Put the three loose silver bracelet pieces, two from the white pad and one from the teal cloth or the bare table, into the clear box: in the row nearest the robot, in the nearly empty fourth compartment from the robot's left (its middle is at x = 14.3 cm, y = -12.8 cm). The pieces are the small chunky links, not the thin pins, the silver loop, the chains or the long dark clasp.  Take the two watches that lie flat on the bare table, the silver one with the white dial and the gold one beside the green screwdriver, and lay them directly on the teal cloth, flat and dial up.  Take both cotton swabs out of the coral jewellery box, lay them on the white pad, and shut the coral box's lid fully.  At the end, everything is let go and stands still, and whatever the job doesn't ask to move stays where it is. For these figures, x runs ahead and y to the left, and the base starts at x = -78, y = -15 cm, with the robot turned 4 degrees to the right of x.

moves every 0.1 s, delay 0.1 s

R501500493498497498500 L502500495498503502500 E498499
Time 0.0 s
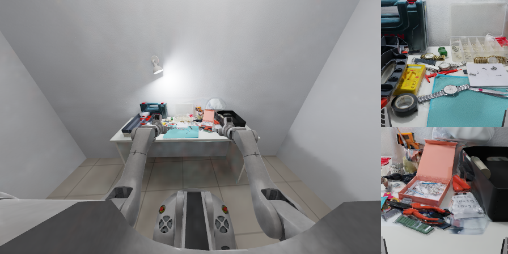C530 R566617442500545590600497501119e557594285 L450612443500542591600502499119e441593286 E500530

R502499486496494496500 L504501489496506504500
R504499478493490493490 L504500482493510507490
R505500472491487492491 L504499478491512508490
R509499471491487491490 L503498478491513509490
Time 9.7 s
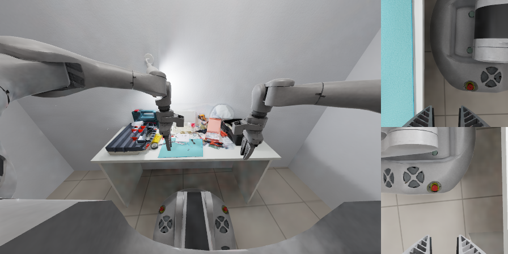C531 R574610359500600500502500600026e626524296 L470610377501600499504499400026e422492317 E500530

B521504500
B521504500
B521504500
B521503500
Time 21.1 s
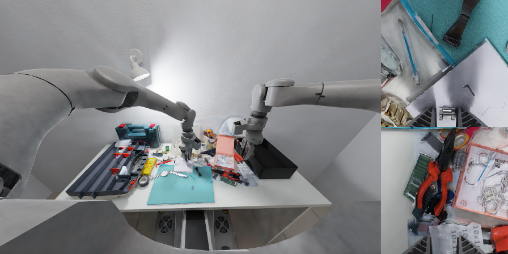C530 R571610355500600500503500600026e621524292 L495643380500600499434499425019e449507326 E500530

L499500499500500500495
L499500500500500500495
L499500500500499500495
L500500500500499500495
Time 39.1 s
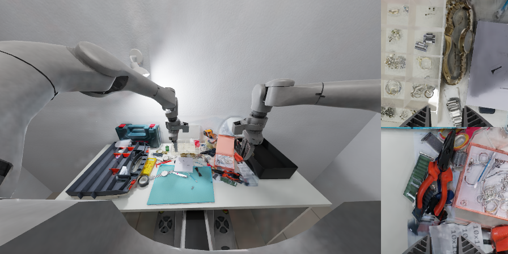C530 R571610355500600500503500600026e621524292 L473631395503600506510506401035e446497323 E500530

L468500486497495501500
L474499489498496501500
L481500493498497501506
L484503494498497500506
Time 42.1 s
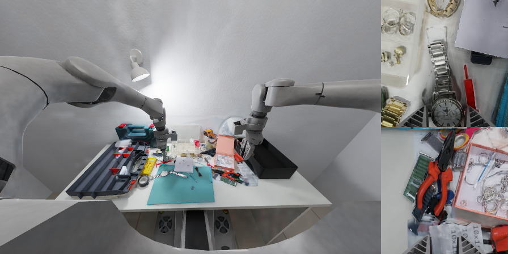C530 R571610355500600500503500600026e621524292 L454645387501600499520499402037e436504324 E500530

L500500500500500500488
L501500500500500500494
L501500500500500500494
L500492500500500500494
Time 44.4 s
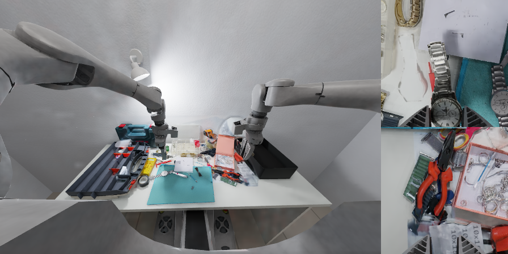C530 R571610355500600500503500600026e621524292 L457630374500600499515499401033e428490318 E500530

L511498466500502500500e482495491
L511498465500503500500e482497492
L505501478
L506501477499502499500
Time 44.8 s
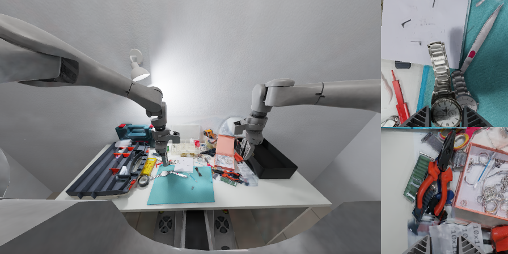C530 R571610355500600500503500600026e621524292 L462630362500600499511499401033e422487315 E500530

L510498471500502499500
L511498464500503499500
L506499479
L506502479500502500500
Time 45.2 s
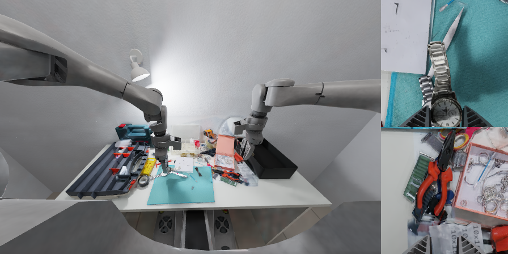C530 R571610355500600500503500600026e621524292 L465630350501600499507499400033e419486313 E500530

L509504472
L509506468499502500500
L505514480
L503518490
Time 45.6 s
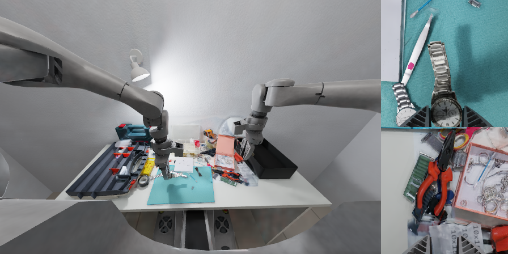C530 R571610355500600500503500600026e621524292 L467632342500600500504500400033e417487313 E500530

L502517492
L502514494
L502512496
L502511498
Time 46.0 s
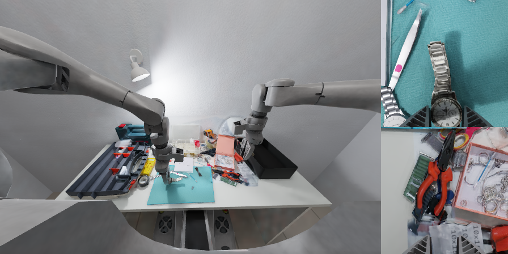C530 R571610355500600500503500600026e621524292 L467638340500600499504499400033e418491315 E500530

L502509499
L503508500
L502508501
L502508501
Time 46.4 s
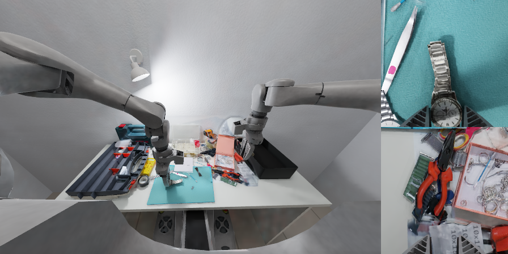C530 R571610355500600500503500600026e621524292 L467641339500600498504498400033e418493316 E500530

L502506501
L502504501501501500514
L502502501501501500512
L501501500500500499508
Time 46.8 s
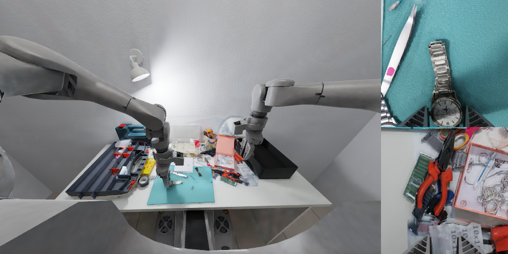C530 R571610355500600500503500600026e621524292 L468643339500600499504499400040e419495317 E500530

hold
hold
hold
hold
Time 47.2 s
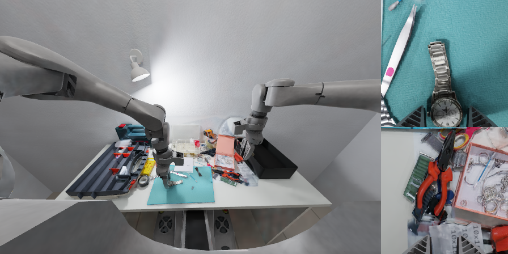C530 R571610355500600500503500600026e621524292 L468643339501600499504499400044e418494316 E500530

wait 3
L500492500
L500483500
L497471509500501501500
L493463516500501502500
L489474531502502503500
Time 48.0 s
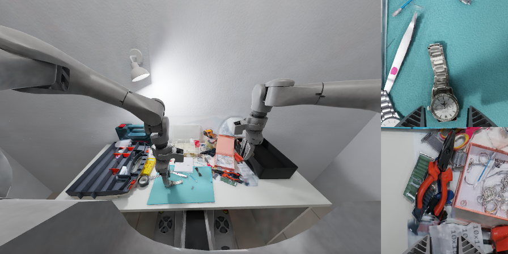C530 R571610355500600500503500600026e621524292 L468635340501600497503497400044e418490315 E500530

L486490537502503504500
L487498536501503504500
L494498522
L494498523501502502500e505503503
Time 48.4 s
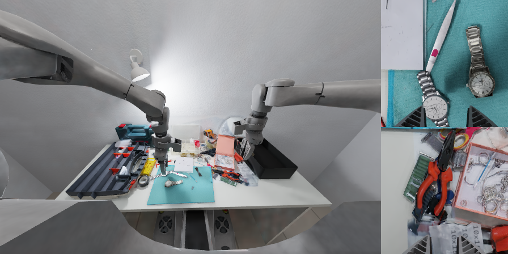C530 R571610355500600500503500600026e621524292 L462631352496600499499499400044e422486315 E500530

L490499530501503502500e508504505
L488501533500503502500
L493500520
L494500521500502502500
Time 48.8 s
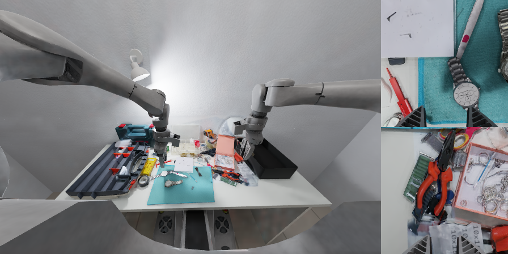C530 R571610355500600500503500600026e621524292 L458630364493600500495500400044e426487316 E500530

L490501528500503503500
L489501534501504503500
L494501520500502502500
L494501520500502502505
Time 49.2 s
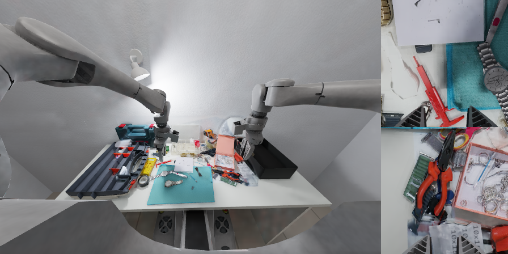C530 R571610355500600500503500600026e621524292 L454630374489599501492500400044e431489319 E500530

L490501528500503503505
L488501534500503503500e512517508
L494501520e505512505
L494503518500502502500
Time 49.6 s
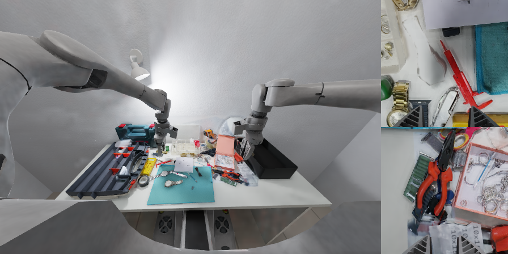C530 R571610355500600500503500600026e621524292 L450630385486599501488500401048e435493321 E500530

L492501526500503503500
L491501528500503502500
L494502521500503502500
L494506515
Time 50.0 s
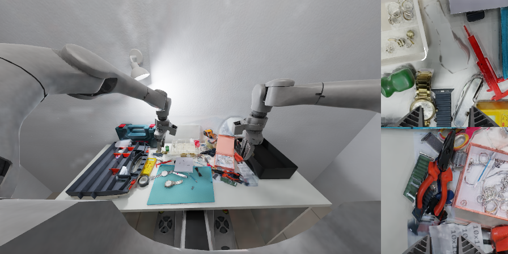C530 R571610355500600500503500600026e621524292 L447630395483598502484499401048e440499323 E500530

L496508512
L496508509500501501500
L497506508
L498505506
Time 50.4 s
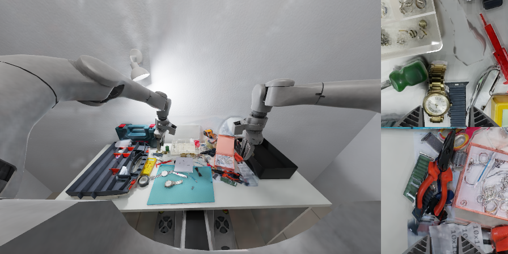C530 R571610355500600500503500600026e621524292 L444632400481598503483499401048e443503325 E500530

L498505505
L499504505500501501500
L499504505
L499504505
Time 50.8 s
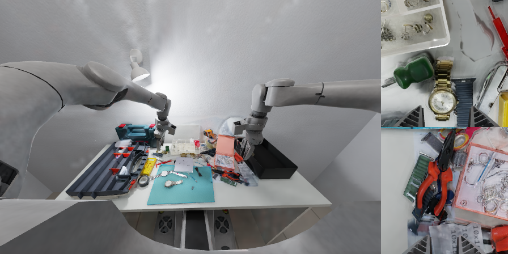C530 R571610355500600500503500600026e621524292 L443634403480598503482499402048e445507325 E500530

L499503503
L501502501e508501500
Le507499500
L505497503
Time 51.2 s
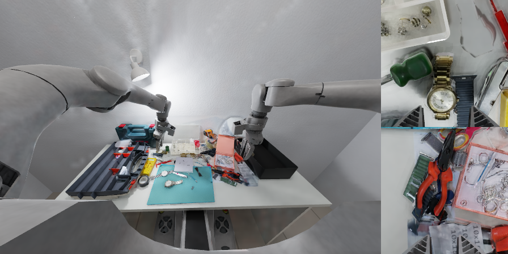C530 R571610355500600500503500600026e621524292 L442635403479598502482498402048e446509326 E500530

L505498502
L504499501
hold
hold
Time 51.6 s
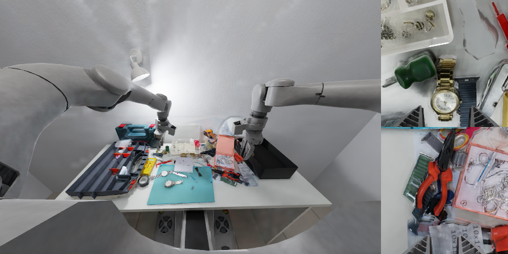C530 R571610355500600500503500600026e621524292 L443635403480598503481499402048e447508326 E500530

hold
hold
L499509501
L498518501
L497523499
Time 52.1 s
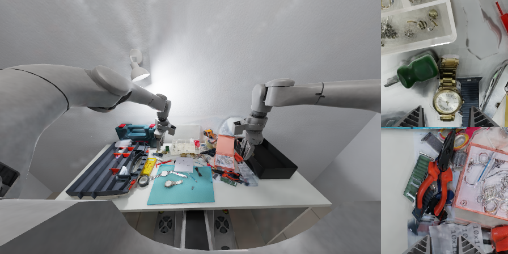C530 R571610355500600500503500600026e621524292 L442636404480598503482500402048e448509326 E500530

L497522499
L497516499
L497512499
L498506500500502501494
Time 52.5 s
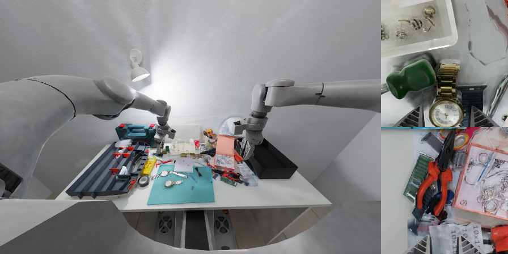C530 R571610355500600500503500600026e621524292 L442643404481598503483499402048e449515326 E500530

L499503500500502501494
L499501500500501501488
L498501500500501501488
L498501500500501501488
